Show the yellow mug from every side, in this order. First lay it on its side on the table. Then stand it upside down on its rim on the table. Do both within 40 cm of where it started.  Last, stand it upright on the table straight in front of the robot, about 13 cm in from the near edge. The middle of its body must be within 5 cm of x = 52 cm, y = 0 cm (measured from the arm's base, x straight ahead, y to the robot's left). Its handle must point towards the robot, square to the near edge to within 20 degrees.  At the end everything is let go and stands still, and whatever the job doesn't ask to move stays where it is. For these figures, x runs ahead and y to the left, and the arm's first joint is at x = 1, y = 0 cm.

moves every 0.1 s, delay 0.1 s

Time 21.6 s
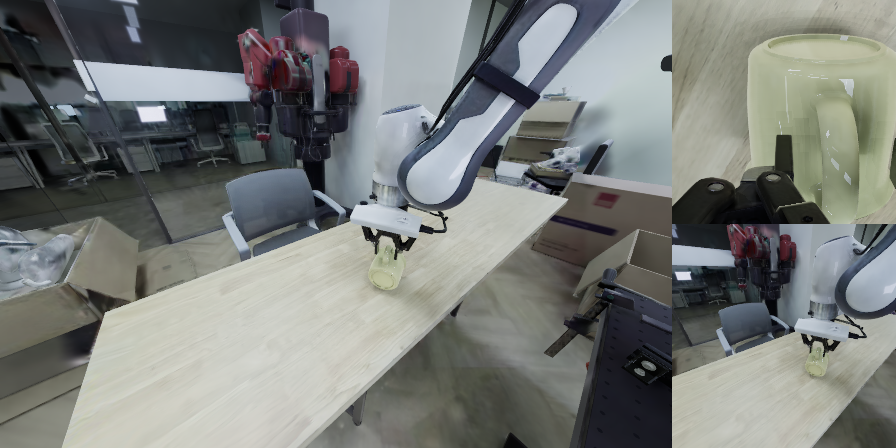C530 R532589363509598516410501544050e584442297

R502499502518500491500
R502499503519501491500
R503500502519501491500
R502499502516500492500
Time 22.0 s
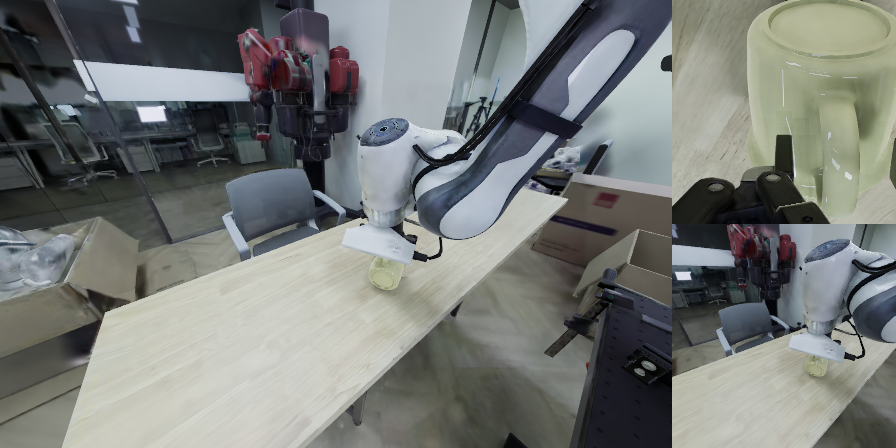C530 R532589363521589541411501545050e574443287

R500498503513500494500
R501498504507500497500
R501499503
R502499503
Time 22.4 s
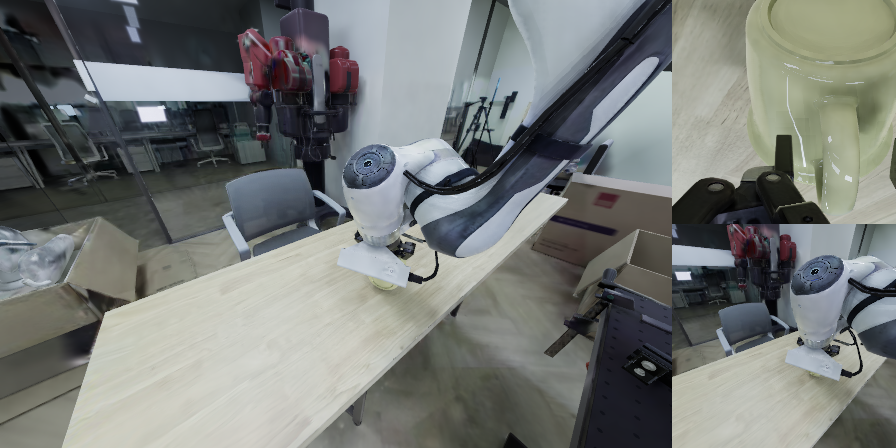C530 R532588363526582550411501545050e568445281

R501499502
hold
hold
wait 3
R500499500500500500460
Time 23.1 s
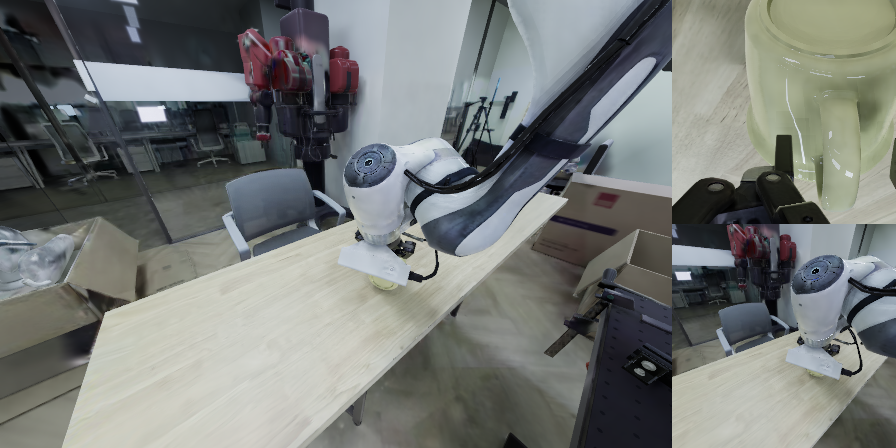C530 R532588364526582550411501545050e568445281

R501499500500500500460
R501499500500500500460
R501500500500500500462
R500500500500500500471
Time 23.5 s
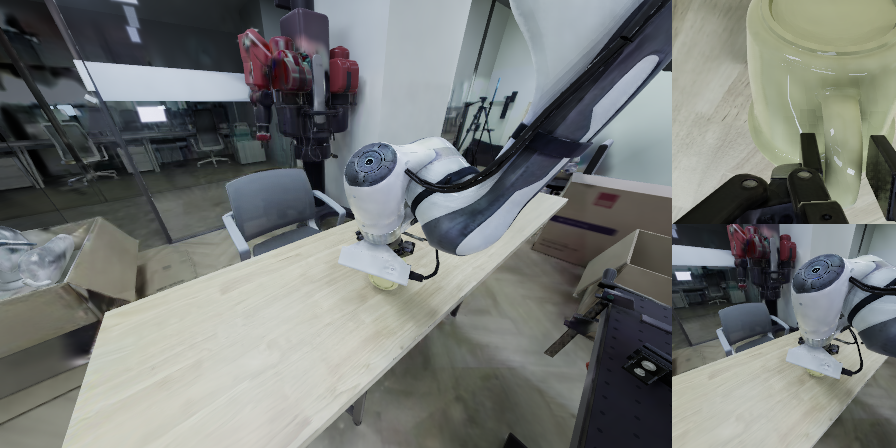C530 R533588364526582550411501545019e569445281

R499500500500500500481
R501498504496501502483
R503495508492501504483
R506493514486502507483
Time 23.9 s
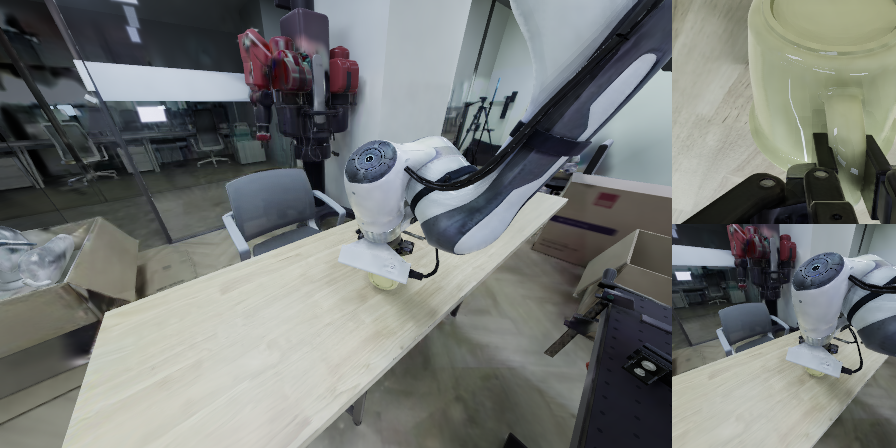C530 R533587365524585546411501546017e572444284

R508493515484502509490
R507495515482502509490
R506497514483502509490
R505499515483502509490
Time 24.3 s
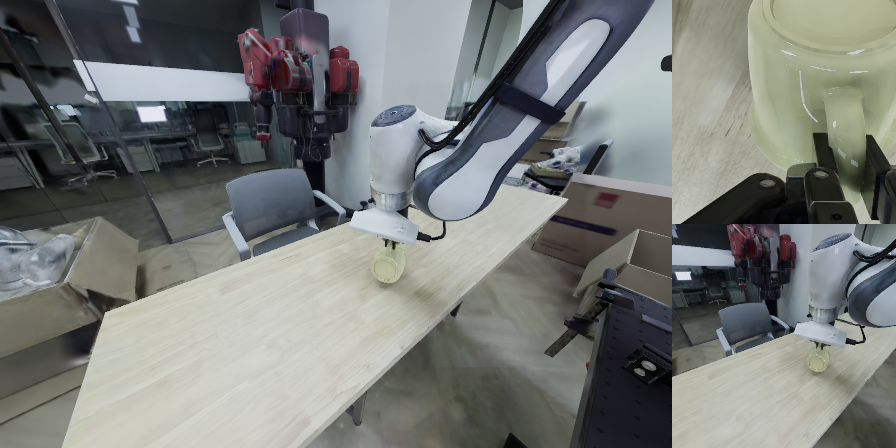C530 R537586372514596524413501549017e582442295

R506499515483502510490
R506501515483502510490
R506503515484502510490
R505505514484502510490
